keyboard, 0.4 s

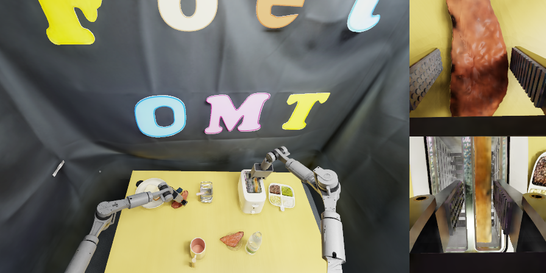R 338 1098 725, 0 97 25, 100 0 -1, 29. L -117 1268 677, 22 94 27, 79 0 -62, 66. Camera 1287, 2 71 70, 100 -3 0

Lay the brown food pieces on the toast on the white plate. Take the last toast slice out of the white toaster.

R> a1 w1 x17 L> d1 x24
